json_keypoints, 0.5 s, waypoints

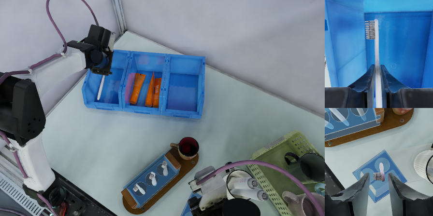R 210 -95 196, 38 57 -73, 83 -56 -1, 27. L 461 446 88, 42 36 -83, 41 -89 -18, 6. Camera 149 -28 770, 38 24 -89, 52 -86 -2
{"right": {"points": [164.7, -163.8, 283.1, 191.1, -82.0, 196.2, 229.6, -108.1, 195.8]}, "left": {"points": [410.5, 402.5, 187.3, 466.8, 433.9, 85.2, 455.9, 457.5, 89.9]}}

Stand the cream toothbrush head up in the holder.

{"right": {"points": [181.8, -147.2, 359.0, 208.2, -57.4, 280.3, 246.8, -84.1, 276.9]}, "left": {"points": [330.6, 356.2, 293.0, 416.2, 364.1, 208.7, 415.2, 383.8, 211.9]}}
